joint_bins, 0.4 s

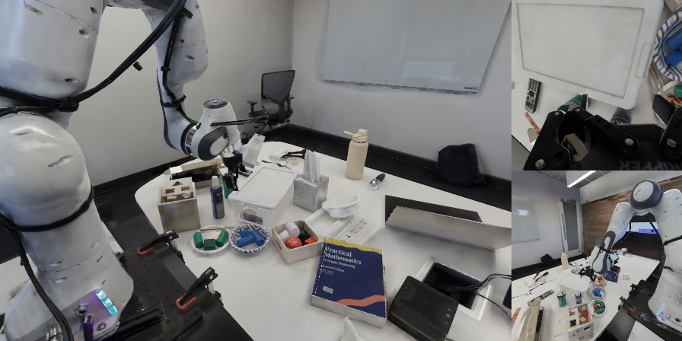R joints 2 27 13 -142 4 190 -110, 531 153 196, 34 16 -93, -82 -44 -38, 88. Camera 3 -486 658, 62 64 -45, 71 -70 -3

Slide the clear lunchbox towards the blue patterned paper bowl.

128 129 128 127 127 130 129 255
